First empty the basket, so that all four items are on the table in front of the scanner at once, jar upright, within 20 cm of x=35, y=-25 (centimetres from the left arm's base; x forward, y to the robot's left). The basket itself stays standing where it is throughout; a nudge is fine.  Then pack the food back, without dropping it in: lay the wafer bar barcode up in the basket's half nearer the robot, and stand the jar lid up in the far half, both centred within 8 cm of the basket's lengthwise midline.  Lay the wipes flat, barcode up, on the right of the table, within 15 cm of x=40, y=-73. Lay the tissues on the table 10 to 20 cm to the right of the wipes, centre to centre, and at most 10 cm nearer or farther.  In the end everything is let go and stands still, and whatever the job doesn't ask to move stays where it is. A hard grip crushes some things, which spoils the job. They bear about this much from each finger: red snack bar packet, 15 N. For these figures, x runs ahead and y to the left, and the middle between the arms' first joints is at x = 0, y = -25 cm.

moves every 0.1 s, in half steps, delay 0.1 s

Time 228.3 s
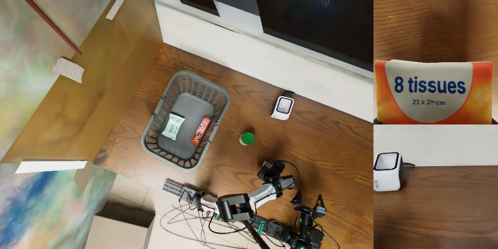C583 R650801206526510596596504474097 L609834231517592535584506445049

L503532503511496500490
L501528502510496503490
L500520504510496503490
L502514506509496501490
L500512506509496501490
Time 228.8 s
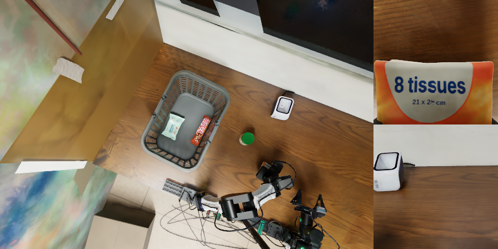C583 R650801206526509596596504474097 L609841230516592536584506446049

L500512506509498501490
L500512506509498501490
L500512506509498501490
L500508506509498501490
L500502506509498501490
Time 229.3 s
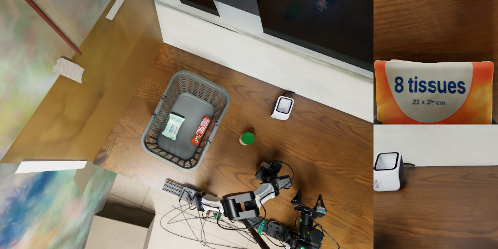C583 R650801206526510596596504474097 L609845230516592536584506446049

L502496506509498501490
L500496506509498501490
L502496506509498501490
L502496506509498501490
L502496506506498500490
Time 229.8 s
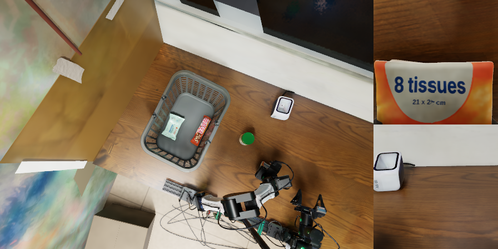C583 R650801206526509596596504474097 L609845231516591538584508447049

L502496504
L502496504
hold
hold
hold
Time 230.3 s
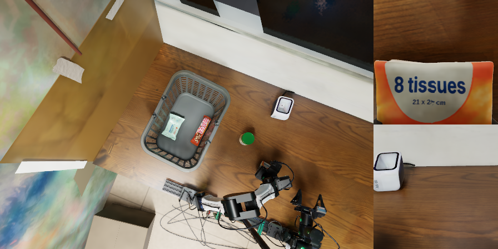C583 R650801206526510596596504474097 L609845231516590540585509447049

L502500499500500500525
L502498499500500500525
L502498499500500500516
hold
hold
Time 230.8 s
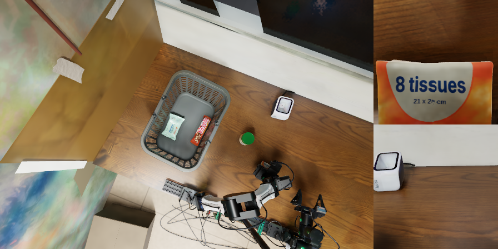C583 R650801206526510596596504474097 L609845231516590540585509447073

hold
L504474498
L506448498
L511402500
L521360504502500488500
L509336522501496482483
L493336535499494481483
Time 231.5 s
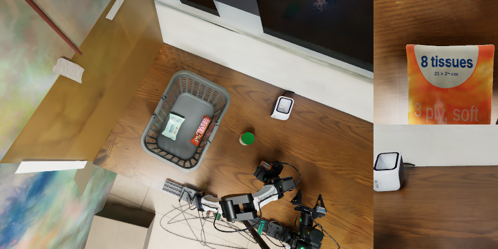C583 R650801206526510596596504474097 L608830230511591539584513447065

L466354549496494484491
L447368561492492486500
L439378562492496486500
L439382557491498484500
L440390553493500483500
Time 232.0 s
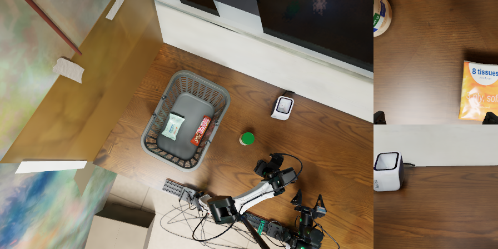C583 R650801206526510596596504474097 L596807241510592537589509454057

L439398551493500483500
L439406547495500483500
L438412545495502483500
L441416541497502482500
L442418539497502482500
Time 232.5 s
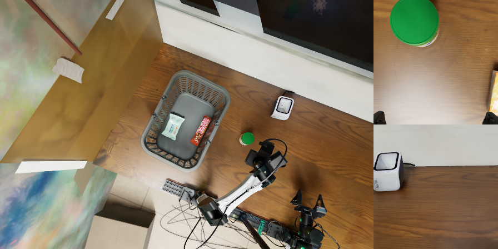C583 R650801206526510596596504474097 L581791253513593534592502460057

L445424535499504483500
L446428533499504483500
L446432531501504482500
L446434533501504482500
L446436531504504483500
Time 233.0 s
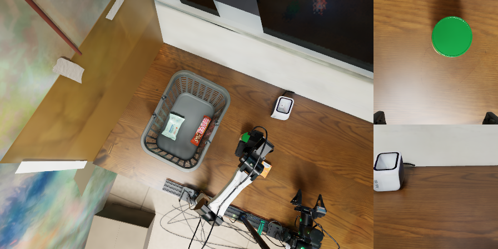C583 R650801206526510596596504474097 L569782262516593534594497465057

L448436530504504483500
L447442528504504483500
L446446531504504483500
L445454534504504483500
L445458535502506484500
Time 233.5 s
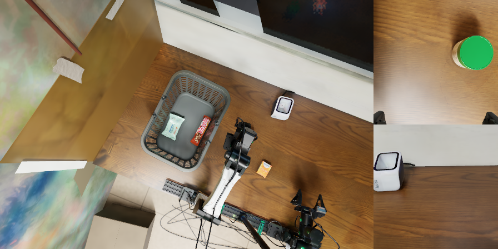C583 R650801206526510596596504474097 L555772270521590537595491470057

L448468537502506484500
L448472537501506482500
L445474535501506482500
L446476537503506481500
L447482539506508482500
